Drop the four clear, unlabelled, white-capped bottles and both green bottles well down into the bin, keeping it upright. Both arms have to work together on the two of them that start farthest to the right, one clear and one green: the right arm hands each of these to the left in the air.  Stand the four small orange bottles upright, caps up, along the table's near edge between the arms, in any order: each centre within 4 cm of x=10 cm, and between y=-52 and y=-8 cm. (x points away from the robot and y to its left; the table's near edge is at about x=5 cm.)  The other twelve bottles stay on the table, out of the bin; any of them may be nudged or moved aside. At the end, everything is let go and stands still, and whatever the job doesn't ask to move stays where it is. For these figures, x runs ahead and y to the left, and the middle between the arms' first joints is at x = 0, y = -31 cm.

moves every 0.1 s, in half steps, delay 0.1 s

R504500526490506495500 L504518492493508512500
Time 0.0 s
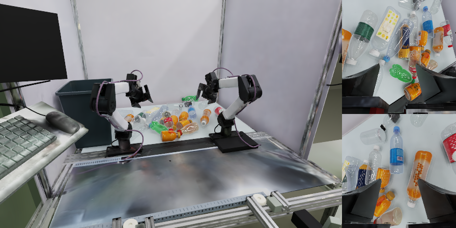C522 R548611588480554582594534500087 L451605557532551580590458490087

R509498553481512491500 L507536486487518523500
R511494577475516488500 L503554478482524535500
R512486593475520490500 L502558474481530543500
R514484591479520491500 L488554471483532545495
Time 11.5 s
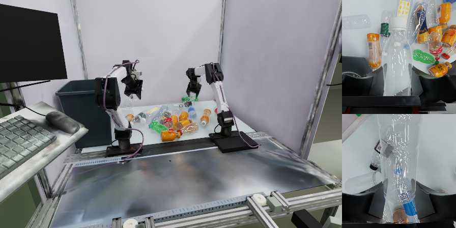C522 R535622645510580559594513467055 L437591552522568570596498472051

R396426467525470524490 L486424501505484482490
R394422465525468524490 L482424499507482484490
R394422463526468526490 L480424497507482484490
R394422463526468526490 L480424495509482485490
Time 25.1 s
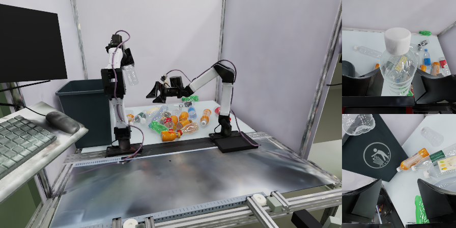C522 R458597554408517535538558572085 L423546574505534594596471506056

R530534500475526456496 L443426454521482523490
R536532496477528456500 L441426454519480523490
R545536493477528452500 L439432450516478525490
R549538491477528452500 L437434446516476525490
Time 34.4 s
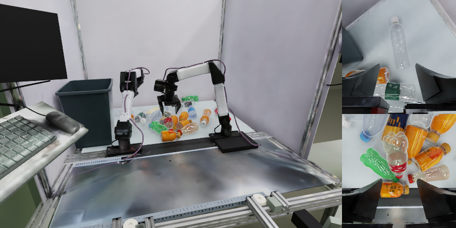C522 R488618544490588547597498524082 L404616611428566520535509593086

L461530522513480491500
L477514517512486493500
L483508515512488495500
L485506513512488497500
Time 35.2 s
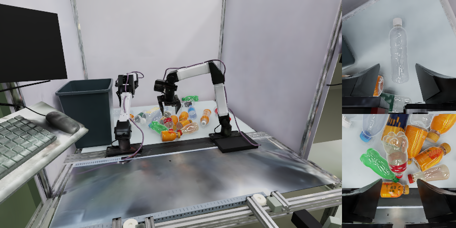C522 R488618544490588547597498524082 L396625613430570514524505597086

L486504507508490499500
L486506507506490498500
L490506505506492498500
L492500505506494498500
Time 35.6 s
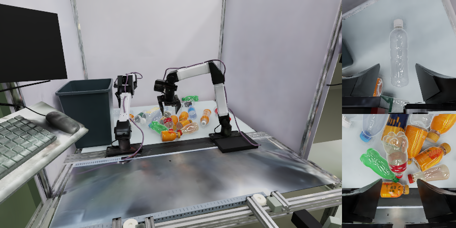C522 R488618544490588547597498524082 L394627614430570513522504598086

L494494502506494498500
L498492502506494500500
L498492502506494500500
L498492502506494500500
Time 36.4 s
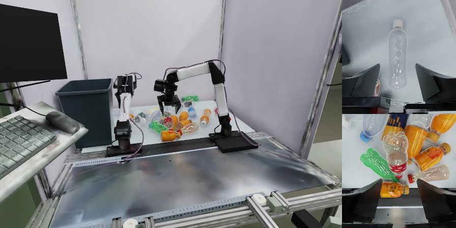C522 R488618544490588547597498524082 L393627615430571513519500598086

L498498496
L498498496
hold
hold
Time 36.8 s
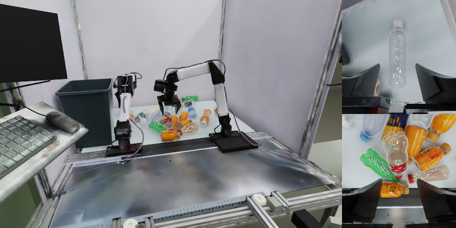C522 R488618544490588547597498524082 L393627615431571513519500598086

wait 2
L498514502
L498532502500504502500
R496526508500492494500 L500552502
R489552515501484490500 L500566500
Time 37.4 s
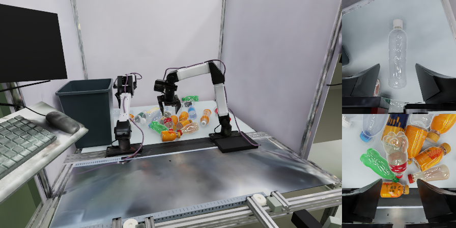C522 R488618544490588547597498524082 L393630614431571512519502598086

R486574529501484490500 L498552508504504502500
R488590539501488490500 L497544516510504503500
R493584544500494494500 L497540516510504503500
R491572546 L497540512508504502500
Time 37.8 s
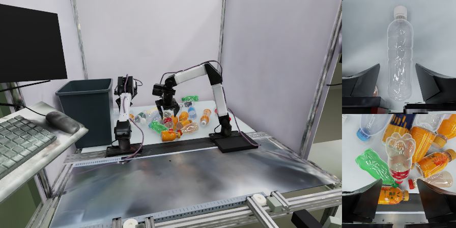C522 R486627547491588547595493531082 L394641613431571511519504598086

R492558538 L497530512506502502500
R492550532 L495526510506502502500
R497538522 L496520508
R501528514 L496520502
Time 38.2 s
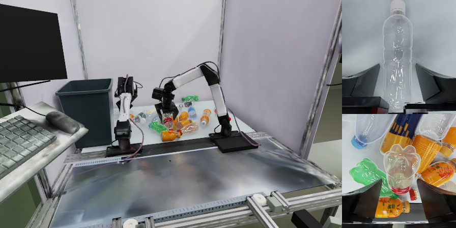C522 R485634552490588547595494532082 L394645614430571513519500598086

R505520508 L498516498
R510518507 L498516496
R512516507 L498516494
R508512504 L498512494
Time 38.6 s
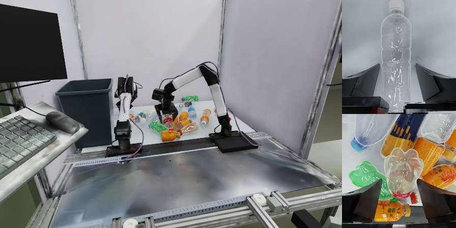C522 R484636553489588547594494532082 L393647615430570514519499598086

R504506502 L498504498
hold
R502500498500500498460 L498500500500502500460
R502500498500500498460 L498500498498500500460
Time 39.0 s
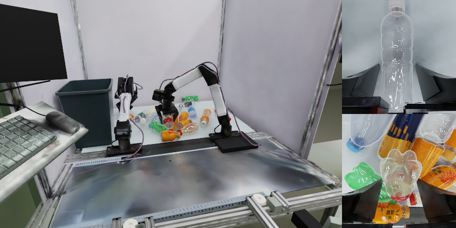C522 R485637553490588547595494532077 L393648615430570514520500598080

R500500498500500498460 L500498498498500500460
R500500498500500498460 L500496500500500500460
R500498498500500500460 L500498498500500500460
R500498500500500500460 L500498498500500500460
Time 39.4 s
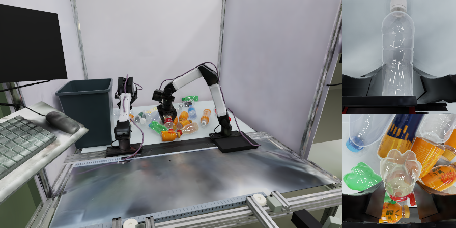C522 R485637553490588547595493532060 L393648615430570514520501598054

R500484496 L500482498
R501470492 L502468496
R501436486 L502434492
R499404482 L505402488
R496374476 L507368488
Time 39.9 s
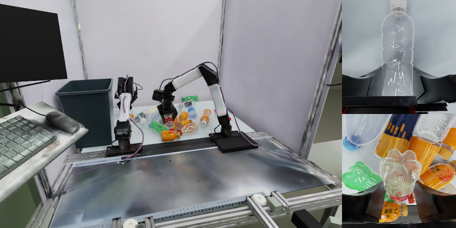C522 R486635553493588546594491532060 L393647613430570512520504598054

R500358468502500506490 L507342488508500501490
R514366467 L509340485510500501490
R524374469 L509346481510500501490
R525406478 L511388481508500501490
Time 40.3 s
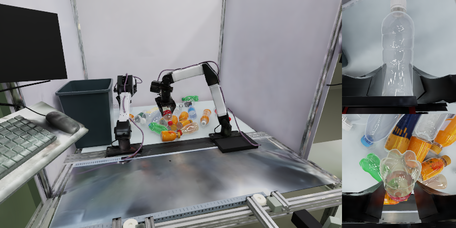C522 R484620550492589546594492533060 L393632612430570512520504598054

R521434485 L511426483
R513456491502504504490 L511452489
R506464494504502506490 L508460495506500500490
R498462496503502510490 L508458499508500501490
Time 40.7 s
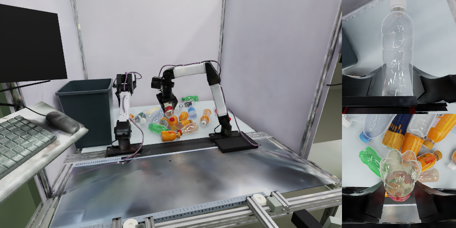C522 R487615548495589545594489532060 L393626610430571511520505598054

R496466496503502510490 L508458502510500501490
R496472500503502510490 L508458504510500501490
R496482502504502506490 L504460506512498501490
R500494504 L504470506510498501490
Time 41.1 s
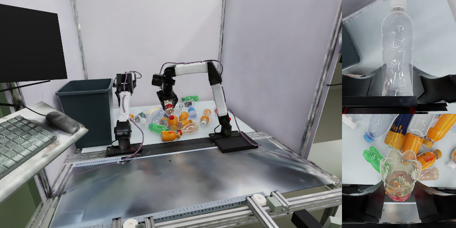C522 R487610547491589546595493532060 L393623609430571511520504598054

R498504504 L504490504
R498506502 L504506502
R498506502 L504514502
R498506500 L502514502
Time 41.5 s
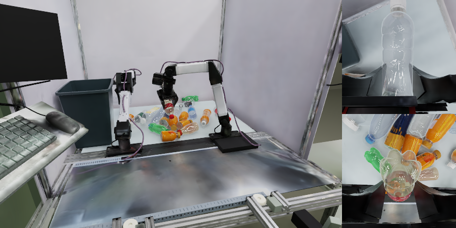C522 R487609548491588547595494531060 L393619610430570514519500598054

R498506500 L500512502
R498506500 L500512500
R498506500 L500512500
R498506500 L500512500
R498506500 L500512500
R498506500 L500512500
R525512516492504496490 L520492497496508502490
R550514531486510493490 L543472493496516506490
R572518541483514491490 L559456490493522510490
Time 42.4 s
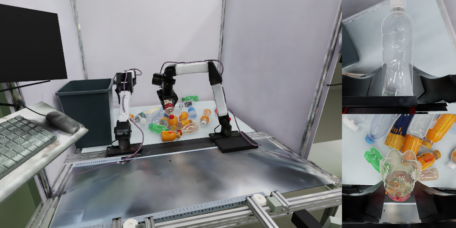C522 R487610548491588547595493531060 L394619610430570514520500598054

R591520544477518491490 L567436482495528512490
R600514534472516492490 L564418472495528514490
R599508524470514494490 L554404465497526514490
R601510516468514496490 L546396463499526514490
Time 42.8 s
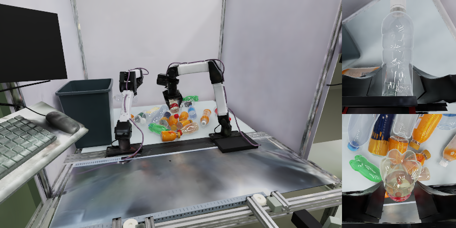C522 R498613557501591540597490520060 L406615610429567521532504595054

R604514510468516496490 L547402457497526516490
R604518505466516496490 L545410455495526516490
R604516501466516500490 L545414449495528516490
R602516496466518502490 L543416447495528518490
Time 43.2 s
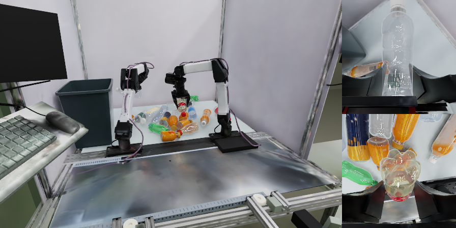C522 R511615562507595529599490510060 L415602607428562531544505590054

R601516490468516504490 L538418444495526518490
R599516488468518506490 L534412444497526518490
R597518484470520506490 L530414440497526518490
R595520484469520508490 L526418438495524518490
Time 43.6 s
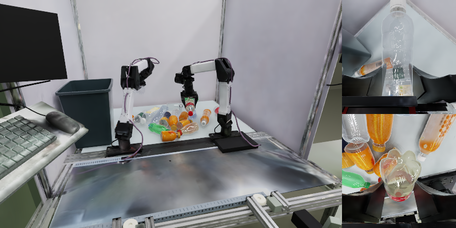C522 R526617565509598517600491498060 L424591601429558541555508583054

R595522480471522510490 L522416433497524518490
R594522478473522512490 L516416431497524518490
R590522478475522512490 L512420431497524518490
R588522477479522515490 L503420426499522518490
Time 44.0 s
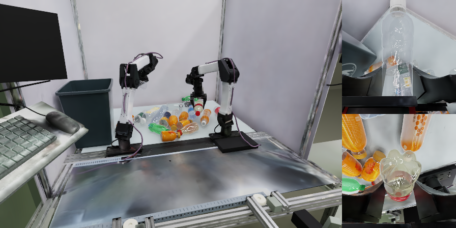C522 R541620567509599506598492483060 L429580593431553550564512576054

R585524479481524517490 L495420426499520520490
R583524479483524517490 L489426425497520520490
R581524481489524517490 L479428427499516518490
R577526483495524518490 L471432426499514518490
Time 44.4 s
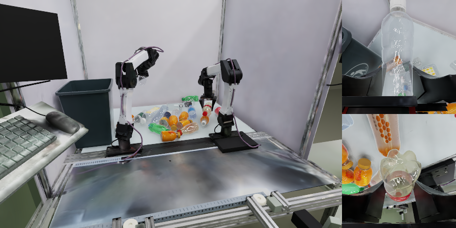C522 R556622566506600497594493467060 L431568584433547558570514570054

R575528483499524518490 L464436428499512516490
R565540488503522516490 L452442429499508514490
R553554491505516514490 L444446432499506514490
R542566495505512512490 L438454436497504512490
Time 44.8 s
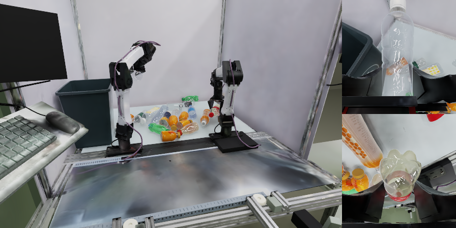C522 R570626566502600495587496451060 L427557574434542563573516566053

R524578496505506510490 L432460442497500510490
R510586501507502510490 L423462447500494506490
R498592500505500510490 L423468451500492504490
R494580500503498510490 L425474453502492502490
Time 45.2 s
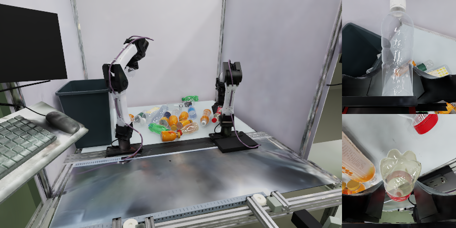C522 R575637565501600497584497446060 L416550564431538562571518568053

R492564501505498508490 L427478455502492500490
R492550501505500508490 L430482460502492498490
R490536497503500510490 L432482462504492494490
R491526491499500510490 L434488464504494494490
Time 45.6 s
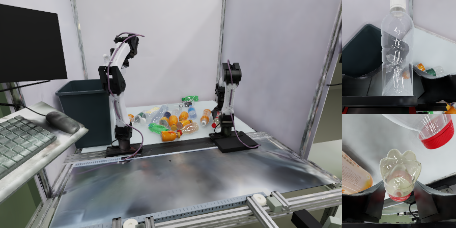C522 R575645566501600499585498447060 L403545556425536555563517575053

R491518487499500510490 L438490466504494494490
R491514483497500510526 L440494466504496492490
R489514481497500510526 L440496468505498490490
R489514479495500510525 L440510470503498488490
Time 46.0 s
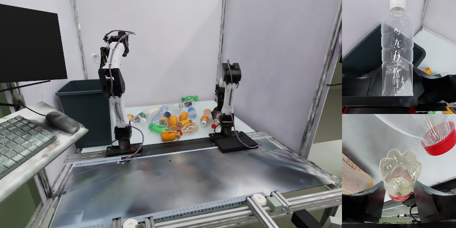C522 R575646567501600500585499447071 L391543547420537547555515582053

R491510481498500508500 L442520472503502486490
R495476492500500506500 L447534481501508482490
R498444500 L451542487501512478490
R498414502 L460554499504520470490
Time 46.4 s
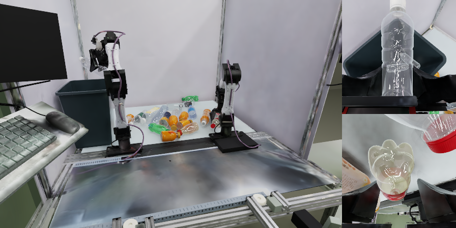C522 R574647564498600498585501447084 L379546537418543538547513587053

R500392506 L467566510506526466490
R484394495500504502500 L481576519510532461490
R470406474492508505500 L491580523515536457490
R443434454484514507500 L504574528523540455490
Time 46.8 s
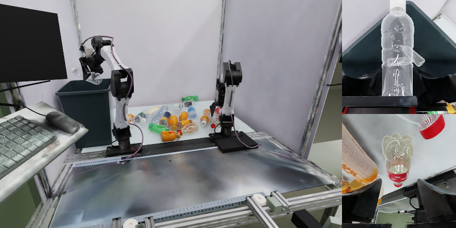C522 R574635567497600502584503446084 L372558531427559535547506588053

R423456447481520509500 L510570531529540456490
R407468450485526509491 L520560533535540456490
R405474456490534507491 L524552536541538458490
R406480458492540505493 L524524538536532474533
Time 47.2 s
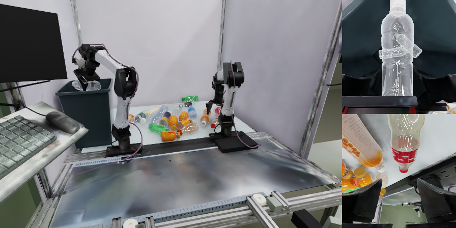C522 R564629561493600496582503442080 L371572529447573543551487585053

R407488454492542505500 L520504539529528488533
R436494464492536503500 L516486539522526499531
R442494468492536501500 L508484531518520503500
R449494475494534500500 L504484526516518505500
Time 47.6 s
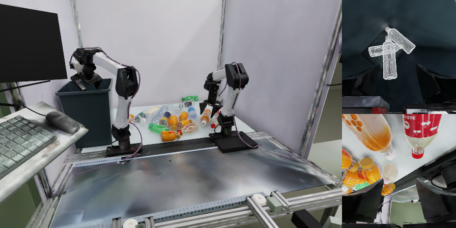C522 R551628556489599496574505433076 L373575530457574552553474581085

R446496473496528500500 L504486524516516505500
R461496480498524500500 L503488522514514505500
R469496486498524500500 L503492514510510503500
R473496488498522500500 L501494508506506502500
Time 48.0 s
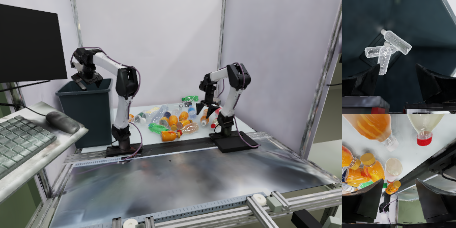C522 R544627552489599495567504426076 L373574533459571558558471576085

R471498486500516500500
R473498486500514500500
R477498489500514500500 L500504498
R479496491500514500500 L500504496
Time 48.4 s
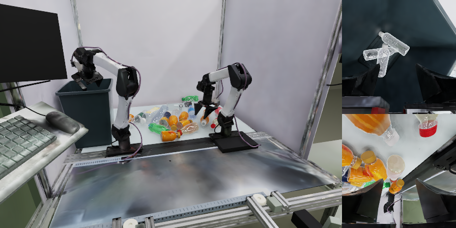C522 R540627551488599495562503422076 L373573534460569560560470574085

R481498491500512500500 L500502496
R481496491502512502500
R485498491502510502500
R490498493502506500500
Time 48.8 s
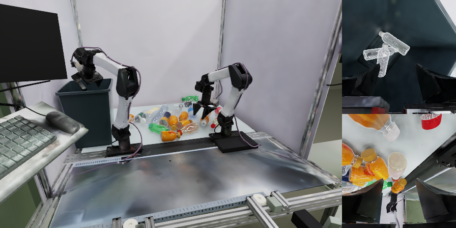C522 R538627550488599496559504419076 L373573534460569560560470574085

R494498496
R496498496
R496498496
R498498496
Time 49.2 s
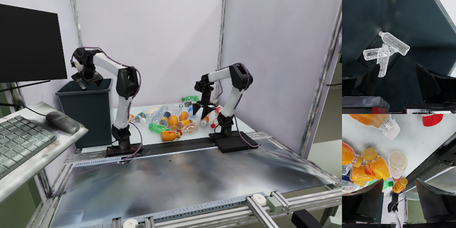C522 R537627549487599496558504418076 L373573534460569560560470574085

hold
hold
R473496486500510502500 L511478513501500510500
R448494473500518506500 L520456529503504520500
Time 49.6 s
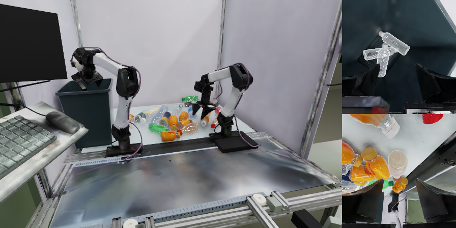C522 R536627549487599496557504418076 L373573534460569560560470574085

R451496475500516506500 L531434542508506529500
R470496492500516504500 L537414550516506533500
R492500505500516502500 L531408548520502533500
R500502506500510500500 L533410548522502529500
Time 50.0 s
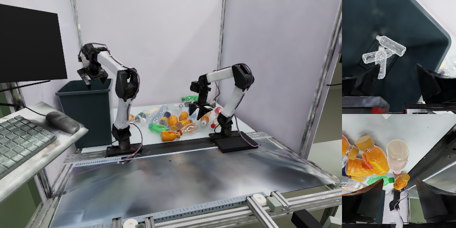C522 R530626545485599497554506416076 L380567539457564564568477569085

R500502506500506500500 L535414550522502525500
R502502506 L537418548525502522500
R502504504 L543426549525504518500
R502504504 L549428549525506516500
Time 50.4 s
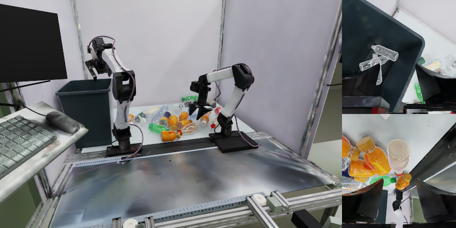C522 R530626545485599497551506414076 L388557547455554572576480562085

L553432549525508512500
L559438552521510509500
L561448552520510505500
L563456554516512503500
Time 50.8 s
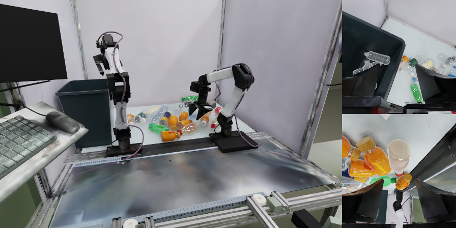C522 R530626545484599498551506414076 L399550553460545580583481552085

L562474560512512501500
L564486564506514500500
L568494564504514500500
L570498563500516500500
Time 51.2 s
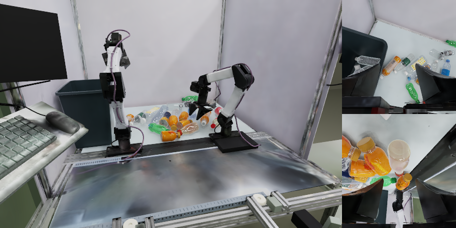C522 R530626545484599498551506414076 L411548560469543585589481542085

L572500559500516500500
L573500557500514500500
L577506555498514500500
L579510555498514500500
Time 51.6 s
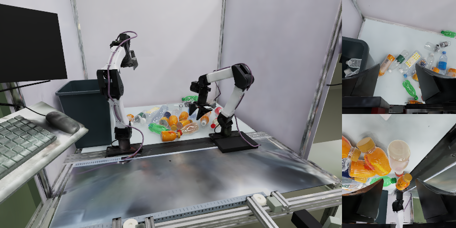C522 R530626545485599497551506414076 L423551567479547586594484531085

L579512553496514500500
L581516551496514502500
L583516551496514502500
L583518547494514502500
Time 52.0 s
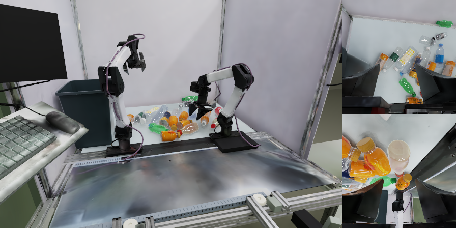C522 R530626545485599497551506414076 L436555573488551585597487521085

L583520549494514502494
L581522547494512502494
L581530547494512504495
L583532547494510504500
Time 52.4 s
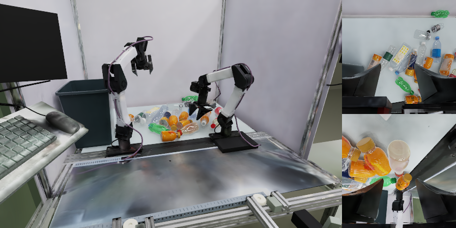C522 R530626545485599497551506414076 L448559579495556583599491512080

L583532547494510504500
L583532551496510504500
L581536551496508502500
L579538549496508502500
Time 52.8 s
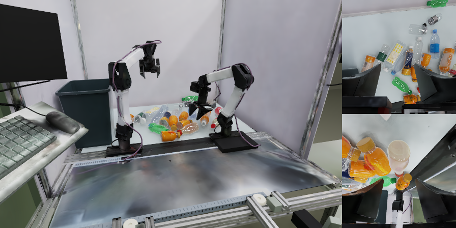C522 R530626545485599497551506414076 L460566584500561579600494504080

L579540553496508502500
L579540555496508502500
L579542555496506502500
L579548553496506502500
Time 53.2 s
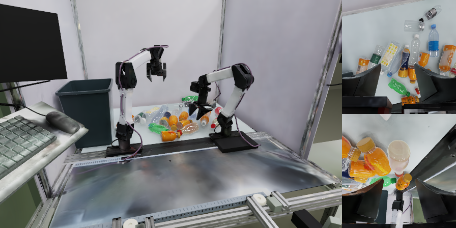C522 R530626545485599497551506414076 L470573591502565576600497499080

L577554551496508502500
L575556549496508500500
L571558551496506500500
L573560551496508498500
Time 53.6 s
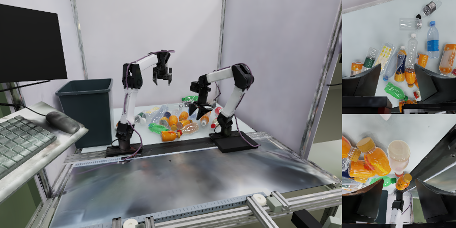C522 R530626545485599497551506414076 L479583598503569573600500496080

L573562549496508498500
L571568547496508498500
L569570546496508498500
L569572546496508498500
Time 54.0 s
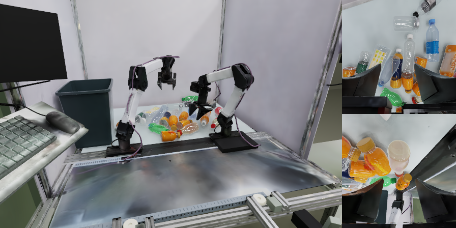C522 R530626545485599497551506414076 L486593604504572570600501493080

L565576546496508498500
L561578544496508498500
L560580542494508498500
L556582540494508498500
